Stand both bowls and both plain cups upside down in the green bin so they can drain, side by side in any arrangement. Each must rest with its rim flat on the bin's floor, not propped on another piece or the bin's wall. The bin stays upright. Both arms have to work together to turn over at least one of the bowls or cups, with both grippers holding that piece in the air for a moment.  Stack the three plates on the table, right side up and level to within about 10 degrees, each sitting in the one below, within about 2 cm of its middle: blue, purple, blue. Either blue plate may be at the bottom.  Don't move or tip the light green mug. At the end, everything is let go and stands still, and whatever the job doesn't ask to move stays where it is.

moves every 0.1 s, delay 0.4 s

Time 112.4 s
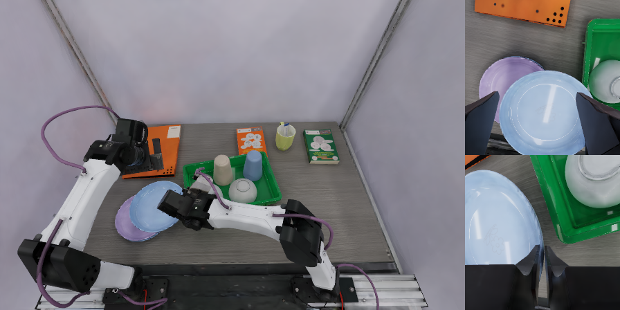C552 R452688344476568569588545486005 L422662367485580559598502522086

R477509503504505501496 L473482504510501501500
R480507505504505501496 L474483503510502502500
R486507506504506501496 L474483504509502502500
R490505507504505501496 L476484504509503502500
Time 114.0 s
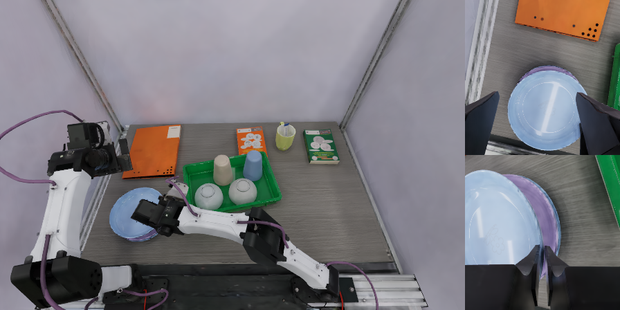C552 R433697343476568569588545487005 L399658365482575563596501526086

R502507506504505501496 L498486507507503502500
R503507506504505500496 L497486507507502502500
R503505505503505500496 L497486506507502502500
R502502504503504501496 L497486506507501502500
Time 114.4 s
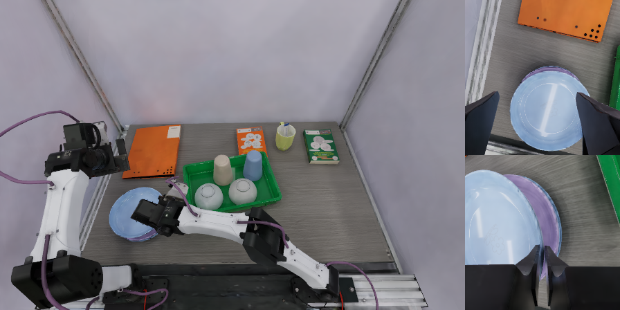C552 R433697343475568569588546487005 L397658364482575564596501527086

R501499503502502501496 L498488504506501502500
R500498502 L499492503504501501500
R499495501 L499496502
R499494500
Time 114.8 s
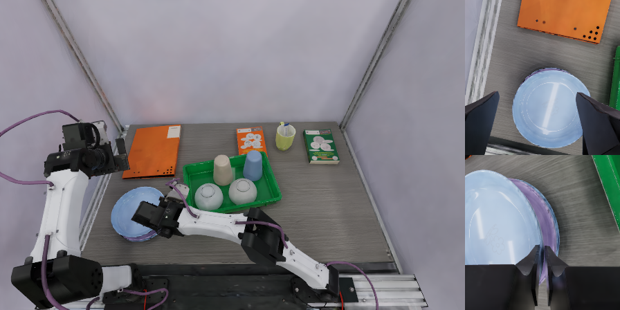C552 R434699344478566572588546485005 L397657365482574565597501526086

R500495500
R500495500
R500495500
R500496500
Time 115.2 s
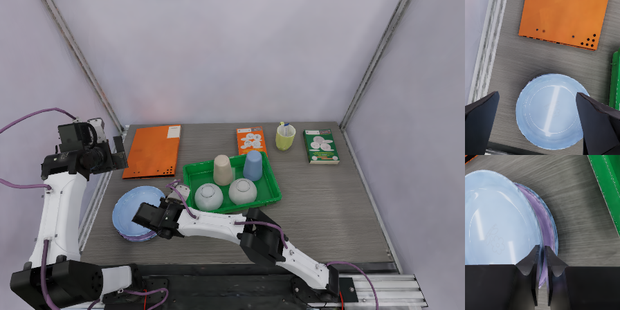C552 R434700344479565573587546484005 L397654366482570569597501524086

R500496500
R500500498
R500504495500500500496
R501509494
R501512494501501499496
R501512495
R500509498
R500508500
R501507501
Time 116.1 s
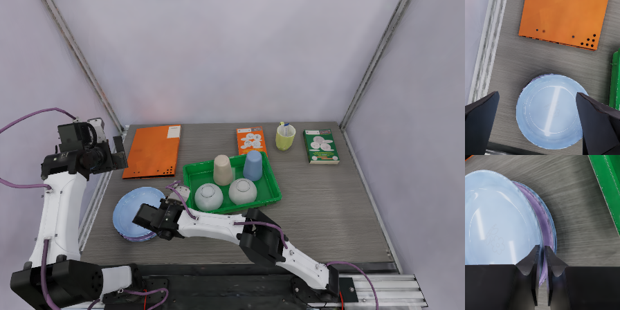C552 R434702344479565573588546485005 L397654366482570569597501524086

R501506501
R502506501
R502507500
R502506500
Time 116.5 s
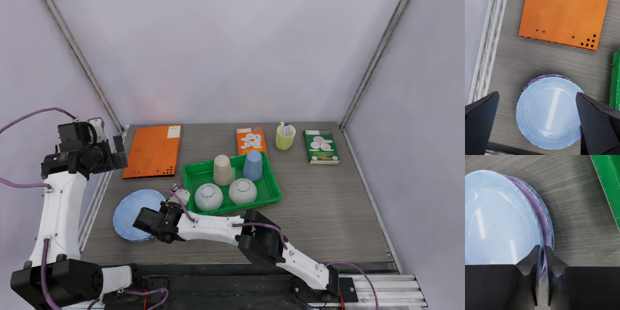C552 R434703343479565573588546485005 L397654366482570569597501524086

R501505500
R501504500
R501504500500500498520
R501504499500500498520
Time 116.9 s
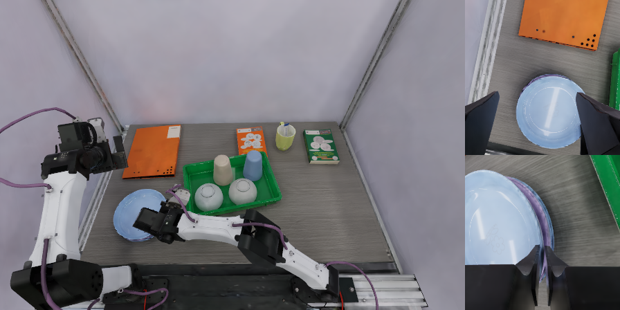C552 R434704343479564574587546485005 L397654366482570569597501524086

R500504499500500498518
R500504498
R500504499
R500503499
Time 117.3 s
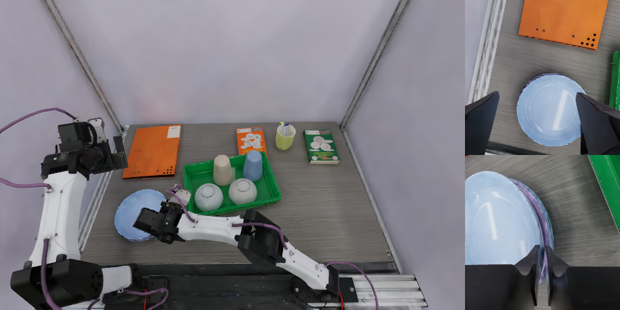C552 R434703343479564574587547484014 L397654366482570569597501524086

hold
R503495499
R504492499
R508486498
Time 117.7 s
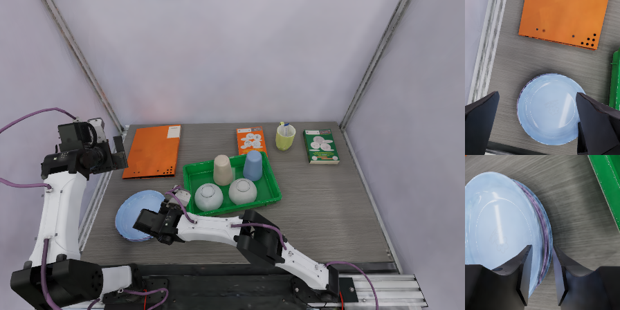C552 R434705343480564574587546484024 L397654366482570569597501524086

R511478498
R512472498
R513467497
R509456491500499502515
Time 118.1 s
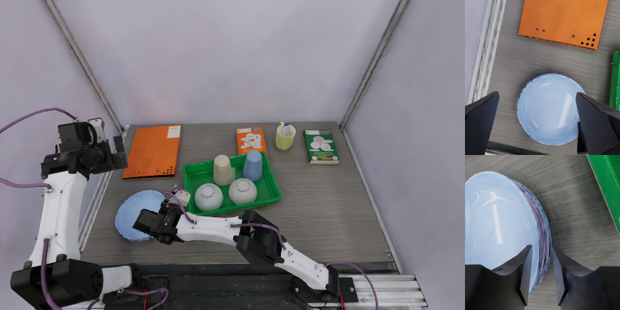C552 R434705343481564574588545484024 L397654366482570569597501524086

R506450484500499502515
R505442475500499502534
R504432470500500503524
R517429474500500502540
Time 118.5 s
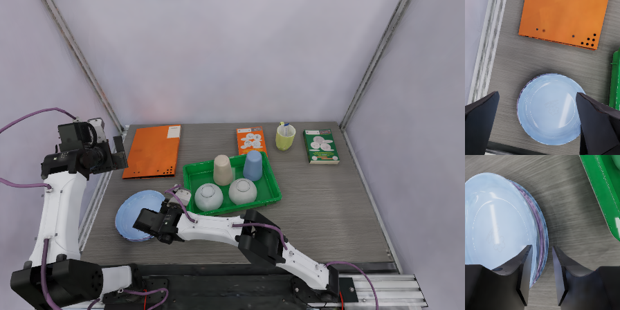C552 R436702342482565574588544484026 L397654366482570569597501524086

R532430481500501501525
R549449494500502499519
R553461502
R547476506
